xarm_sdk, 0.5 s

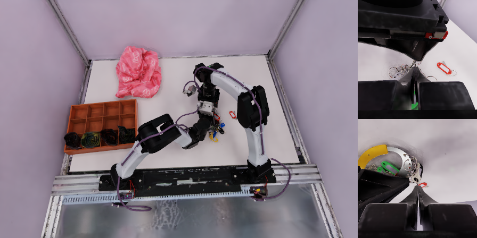R 357 -161 69, -1 -8 -100, 94 -33 2, 2. L 331 -151 58, 89 -46 -7, -42 -87 26, 2. Camera -177 47 947, 47 -2 -89, -5 -100 0
right.set_servo_cartesian([357.1, -161.5, 68.7, 179.1, 4.8, 70.4])
right.set_gripper_position(24)
left.set_servo_cartesian([331.0, -150.9, 58.2, 105.3, -74.1, 48.1])
left.set_gripper_position(17)

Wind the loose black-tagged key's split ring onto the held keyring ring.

right.set_servo_cartesian([353.7, -161.3, 53.5, 180.1, 5.9, 70.0])
right.set_gripper_position(0)
left.set_servo_cartesian([338.5, -140.6, 55.6, 113.4, -77.4, 42.7])
left.set_gripper_position(0)
